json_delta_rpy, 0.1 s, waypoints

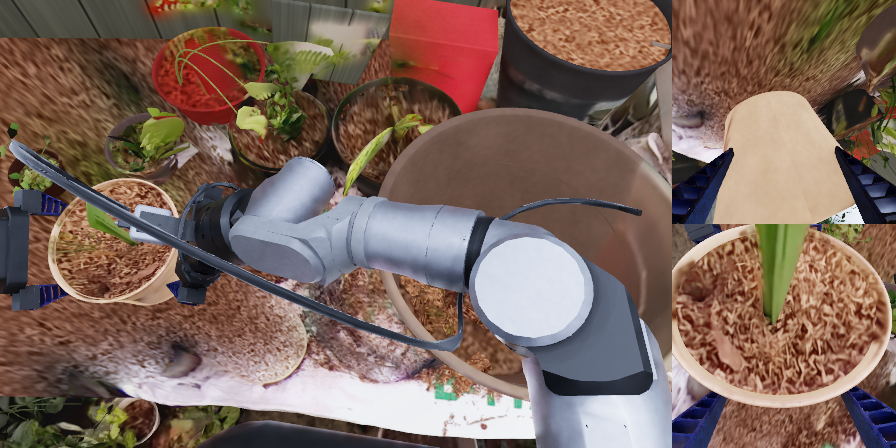R 385 261 165, 6 72 -70, 99 5 15, 103. L 371 412 154, 39 -55 -74, 92 17 35, 103. Camera 143 -15 812, 44 6 -90, 13 -99 0

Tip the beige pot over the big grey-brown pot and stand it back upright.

{"right": {"position": {"x": -6.6, "y": 15.5, "z": 2.0}, "rotation": {"roll": 1.7, "pitch": -0.5, "yaw": 2.4}}, "left": {"position": {"x": -0.1, "y": -5.4, "z": -1.5}, "rotation": {"roll": -1.0, "pitch": -0.6, "yaw": 0.4}}}
